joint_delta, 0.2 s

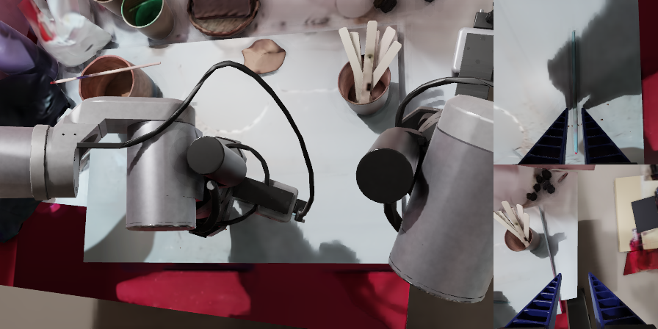R joints -23 -67 50 -134 -26 77 -10, 294 -259 163, 42 -7 -90, -17 -99 0, 39. L joints -56 22 -88 -84 47 68 108, 245 38 15, 1 0 -100, -97 26 -1, 20. Camera 136 -204 859, 17 25 -95, 4 -97 -25

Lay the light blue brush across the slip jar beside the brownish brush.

R500500500500500500500501 L502497499506499497503499
